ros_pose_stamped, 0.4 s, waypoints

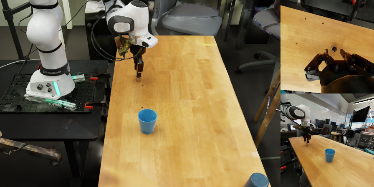R 371 80 65, -2 1 -100, -23 97 1, 54. Camera 426 -1079 883, -3 77 -64, 100 4 0
pose: {position: {x: 0.3705, y: 0.0800, z: 0.0651}, orientation: {x: 0.118, y: -0.993, z: -0.005, w: 0.008}}
gripper: {position: 0.0541}

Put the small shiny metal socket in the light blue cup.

pose: {position: {x: 0.3739, y: 0.0890, z: 0.0279}, orientation: {x: 0.108, y: -0.994, z: -0.001, w: -0.006}}
gripper: {position: 0.0550}
